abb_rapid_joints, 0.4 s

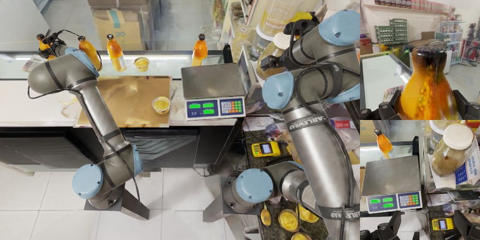R joints -74 -53 -111 -78 82 14, 371 -376 424, 50 -2 -87, -1 -100 2, 88. L joints -57 -148 -74 25 115 -8, 782 776 154, 52 82 -24, 84 -54 1, 85. Camera -170 -32 956, 51 1 -86, 2 -100 1
T_ROB_R: MoveAbsJ [-73.8,-53.4,-111.1,-77.9,82.3,14.1], vmax, fine, tool0;
T_ROB_R: g_MoveTo 87.6;
T_ROB_L: MoveAbsJ [-57.4,-148.1,-74.2,25.3,115.1,-7.6], vmax, fine, tool0;
T_ROB_L: g_MoveTo 85.2;

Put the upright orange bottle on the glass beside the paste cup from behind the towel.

T_ROB_L: MoveAbsJ [-57.6,-147.2,-75.1,25.2,115.3,-7.3], vmax, fine, tool0;
T_ROB_L: g_MoveTo 87.6;
